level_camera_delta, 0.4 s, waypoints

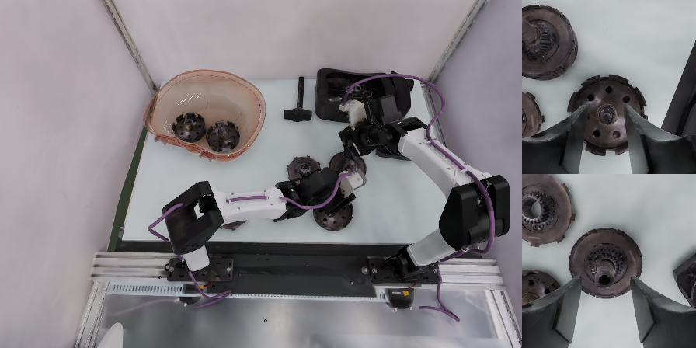R 243 813 506, -38 81 45, 77 1 63, 54. L 188 832 345, 75 58 33, 40 0 -92, 39. Camera 950, -5 88 46, 100 6 0

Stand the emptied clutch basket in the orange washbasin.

R498538499500499500501 L502533500500500500499
